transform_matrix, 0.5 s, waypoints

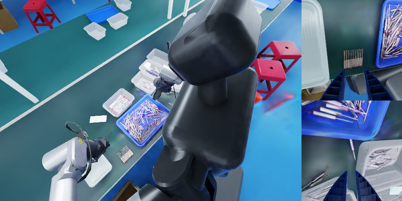R 266 -284 82, 31 -19 -93, 95 -3 32, 14. L 335 213 151, -6 -32 -94, -20 -92 33, 29. Camera 62 257 917, 22 -45 -86, -90 -44 0
right matrix: 0.087 0.948 0.305 0.266 0.982 -0.030 -0.186 -0.284 -0.168 0.316 -0.934 0.082; gripper: 0.014
left matrix: 0.979 -0.195 -0.063 0.335 -0.205 -0.924 -0.323 0.213 0.005 0.330 -0.944 0.151; gripper: 0.029

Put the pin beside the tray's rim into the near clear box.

right matrix: -0.083 0.933 0.350 0.278 0.978 0.144 -0.152 -0.257 -0.192 0.330 -0.924 0.046; gripper: 0.013
left gripper: 0.030
